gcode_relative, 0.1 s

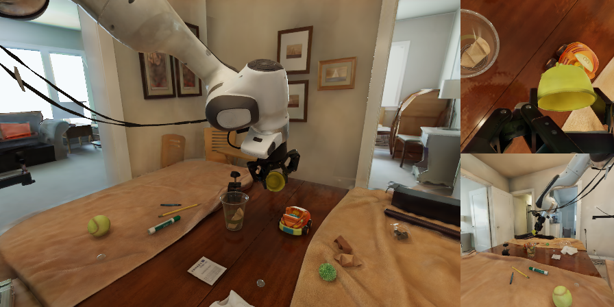R 691 -76 189, 41 19 -89, 79 -57 24, 59. Camera 192 -445 445, 64 72 -27, 75 -66 -1

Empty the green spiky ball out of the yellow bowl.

G91 G1 X-1.2 Y12.2 Z-0.2 A-1.3 B0.8 C0.7 S19.4
